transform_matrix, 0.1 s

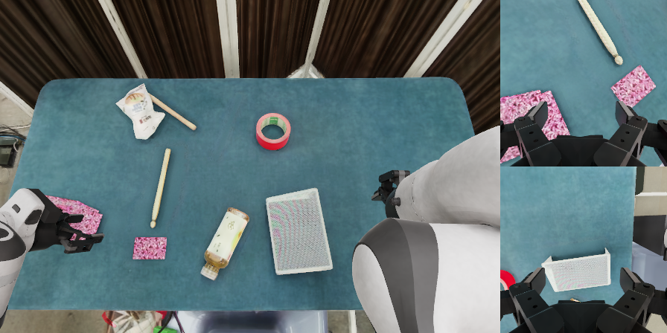R 335 -252 309, 2 -1 -100, -100 2 -2, 85. L 346 371 92, 23 -38 -90, -56 -81 20, 78. Camera 236 -26 844, 35 1 -94, 3 -100 0
right matrix: -0.017 -1.000 0.021 0.335 -1.000 0.017 -0.007 -0.252 0.007 -0.021 -1.000 0.309; gripper: 0.085
left matrix: 0.798 -0.559 0.225 0.346 -0.459 -0.805 -0.375 0.371 0.392 0.196 -0.899 0.092; gripper: 0.078

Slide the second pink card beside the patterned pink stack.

left matrix: 0.872 -0.455 0.177 0.348 -0.407 -0.878 -0.253 0.387 0.271 0.148 -0.951 0.084
